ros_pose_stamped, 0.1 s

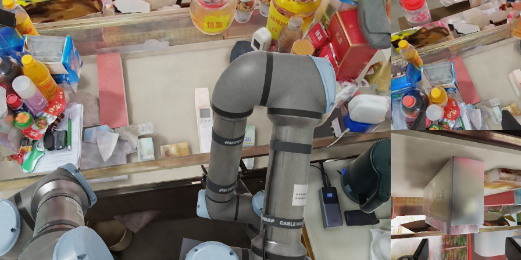R 363 -194 107, 76 61 -24, -63 78 0, 87. L 379 290 675, 48 -3 -88, -1 -100 2, 87. Camera -52 -211 1303, 39 7 -92, 19 -98 0
right_pose: {position: {x: 0.3635, y: -0.1939, z: 0.1072}, orientation: {x: -0.260, y: 0.744, z: 0.206, w: 0.580}}
right_gripper: {position: 0.0873}
left_pose: {position: {x: 0.3794, y: 0.2903, z: 0.6746}, orientation: {x: 0.968, y: -0.002, z: 0.249, w: 0.013}}
left_gripper: {position: 0.0871}

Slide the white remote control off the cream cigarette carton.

right_pose: {position: {x: 0.3763, y: -0.1815, z: 0.1063}, orientation: {x: -0.243, y: 0.751, z: 0.188, w: 0.584}}
